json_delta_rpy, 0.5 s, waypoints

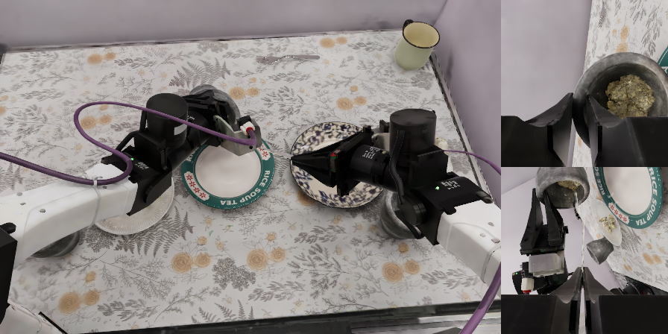R 308 -90 183, 54 69 -48, -50 -19 -84, 2. L 442 72 168, 82 -49 -30, -42 -17 -89, 16. Camera -11 -11 746, 47 1 -88, 2 -100 0

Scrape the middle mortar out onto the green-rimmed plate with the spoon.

{"right": {"position": {"x": 10.0, "y": 13.6, "z": 1.3}, "rotation": {"roll": 0.0, "pitch": -1.9, "yaw": -0.8}, "grip": 0.00}, "left": {"position": {"x": 4.7, "y": -10.2, "z": 23.7}, "rotation": {"roll": -2.0, "pitch": -7.4, "yaw": -3.2}, "grip": 0.00}}
